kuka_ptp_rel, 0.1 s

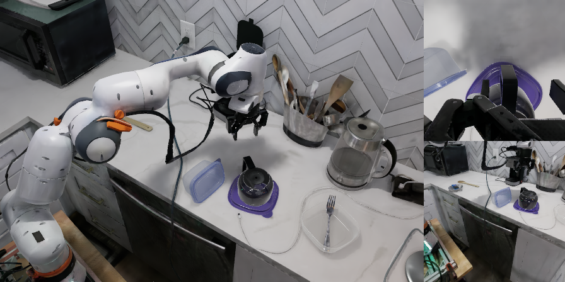R joints -5 30 -15 -69 8 98 100, 686 -183 181, 1 0 -100, 87 -49 1, 67. Camera -45 -733 1055, 51 50 -70, 70 -72 0

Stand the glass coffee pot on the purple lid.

PTP_REL {A1 0.01, A2 -0.07, A3 -0.01, A4 -0.14, A5 -0.01, A6 0.08, A7 -0.02}
GRIP(67.6)
